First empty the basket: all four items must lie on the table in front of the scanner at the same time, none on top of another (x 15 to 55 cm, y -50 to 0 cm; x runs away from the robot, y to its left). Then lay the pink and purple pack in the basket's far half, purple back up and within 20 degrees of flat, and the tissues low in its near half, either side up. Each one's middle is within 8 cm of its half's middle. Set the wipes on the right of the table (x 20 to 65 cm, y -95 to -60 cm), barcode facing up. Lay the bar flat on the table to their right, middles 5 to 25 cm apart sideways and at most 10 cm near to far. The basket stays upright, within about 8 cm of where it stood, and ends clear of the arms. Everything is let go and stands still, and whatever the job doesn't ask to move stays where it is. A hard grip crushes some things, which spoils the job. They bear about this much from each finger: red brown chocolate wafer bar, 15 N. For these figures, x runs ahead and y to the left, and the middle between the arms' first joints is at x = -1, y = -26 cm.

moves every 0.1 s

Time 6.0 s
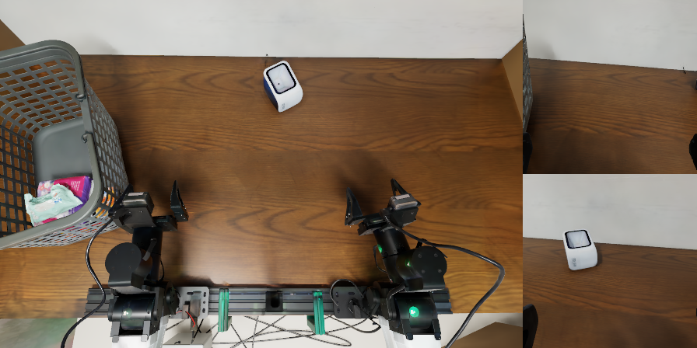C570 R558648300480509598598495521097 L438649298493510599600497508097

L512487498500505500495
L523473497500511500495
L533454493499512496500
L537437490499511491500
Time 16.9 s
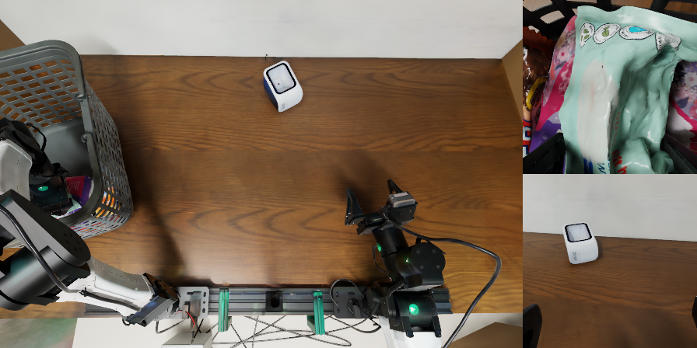C570 R557651300479514597598498521092 L375670292471593479457507590057

R487490502496493510500 L498461510507504502500
R483482503497492512500 L505456511510508500500
R481479504496491514500 L508449514513510499500
R479479504495490515500 L511446517515512499500
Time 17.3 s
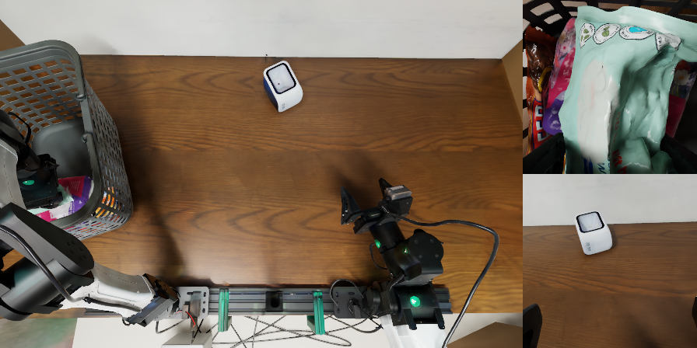C570 R554653301472521594596510526092 L377659295473595487463502593057

R478479505495489516500 L514448517516514498500
R477478504496489515500 L515455515514514497500
R476479505495489515500 L518456515514515497500
R476478505495489516500 L520455515515515497500
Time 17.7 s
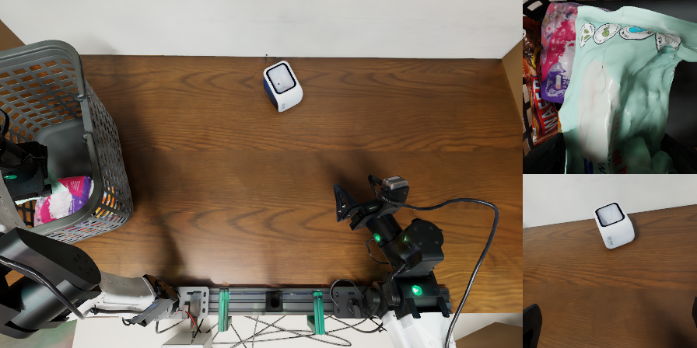C570 R549652303462525589591525532092 L382647298477597502474492596057

R478478506496490515500 L520457514514514498500
R477479506495489516500 L522456516515515498500
R476478507495489516500 L525456517515515497500
R477479506495489515500 L524459516514515497500
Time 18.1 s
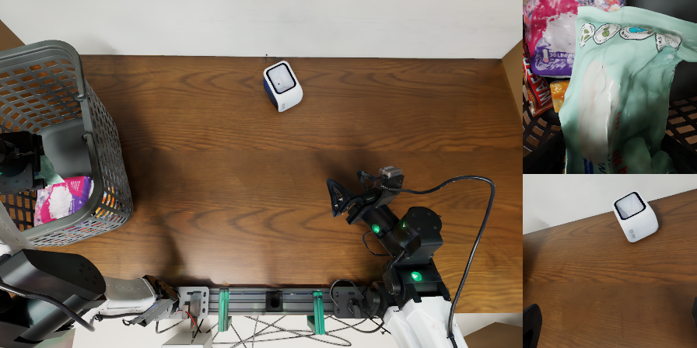C570 R543651305452527583584540536092 L387636301483597516485482597057

R476478506495489516500 L528459517515515497500
R475477507494489516500 L532458518516517497500
R476478506495489515500 L532461517515516497500
R477477507494489516500 L536462518516516497500
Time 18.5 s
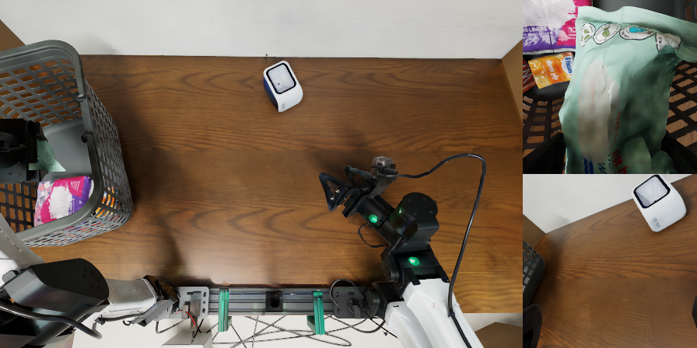C570 R538650307442528577575555537092 L394626305490595529497470595057

R476478507493489516500 L539464518516517496500
R477477507495489515500 L537468516515515496500
R477477507495489515500 L540469516515516496500
R476478508493489516500 L544470515515517495500
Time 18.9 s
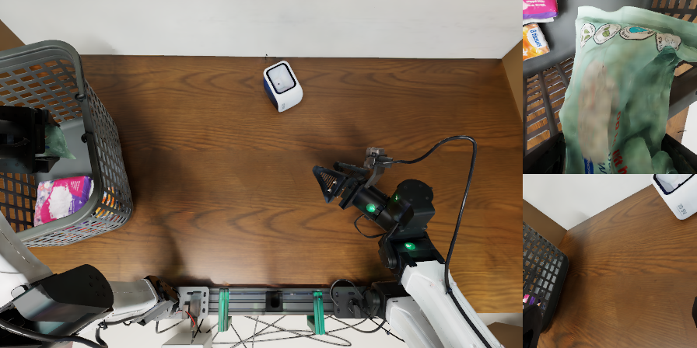C570 R532648310433525569564568537092 L404620310500591541508459591057

R478478507494489515500 L542472513514515496500
R478478507493489515500 L544474512515516495500
R477478507492488516500 L547476512516516495500
R478479507493489514500 L543480512514515495500
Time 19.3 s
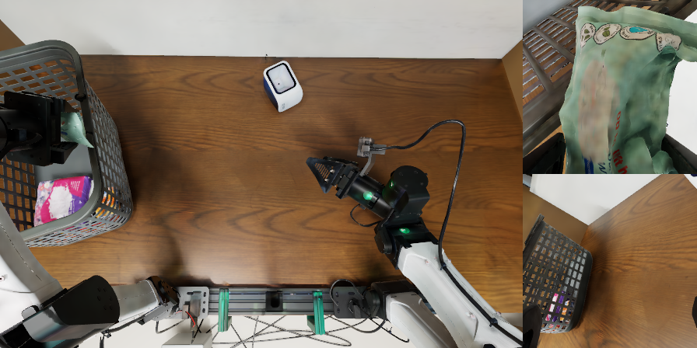C570 R527646313424521562550579535092 L415613314510585552518447583057

R478479507492489515500 L546487509512516493500
R478478507492488516500 L548492509512517491500
R480479507493489514500 L544495508510515492500
R480480507491488514500 L546495505510516491500
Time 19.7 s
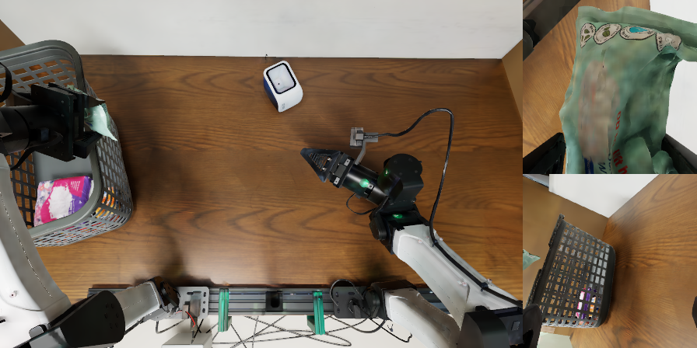C570 R522643316417515554536588531092 L427612318523578558526437574057

R479478508490487515500 L549495505511517491500
R481479507492489513500 L544496503510515491500
R481480506490488513500 L547498501510515490500
R480479507490487514500 L549500501510516489500
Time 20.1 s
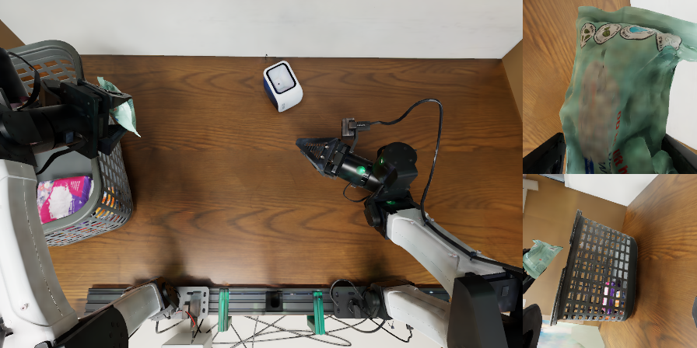C570 R517640319411508545522594526092 L439612321536569562532428562057

R482480507491488513500 L545500499508514490500
R482481507489488513500 L545502498508515489500
R482480508487487513500 L547504497509516488500
R484481507489488511500 L543504495507514489500
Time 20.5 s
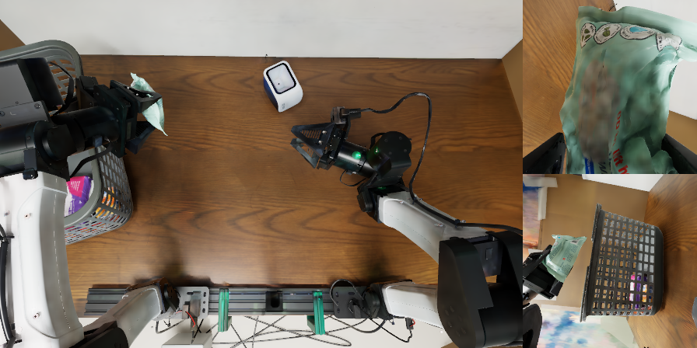C570 R513635322407500536507598518092 L451614323550559563534420549057

R484481507488487511500 L545506493506515488500
R483479508488486512500 L547506494508516488500
R485481507488487511500 L542506492506514489500
R487485505487488509500 L543508490505515488500
